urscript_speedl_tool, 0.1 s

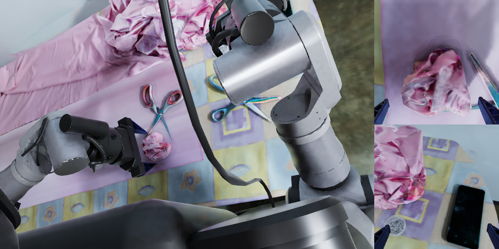R -131 504 337, -31 59 75, 92 -2 40, 103. L -459 656 70, 0 100 1, -34 -1 94, 96. Camera 708, -45 88 17, 89 45 0

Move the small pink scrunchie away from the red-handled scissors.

speedl(in_tool([0.000, 0.000, 0.000, 0.00, 0.00, 0.00]), a=5) # right
rq_move(0) # right
speedl(in_tool([0.001, 0.003, 0.027, 0.00, 0.00, 0.00]), a=5) # left
rq_move(20) # left
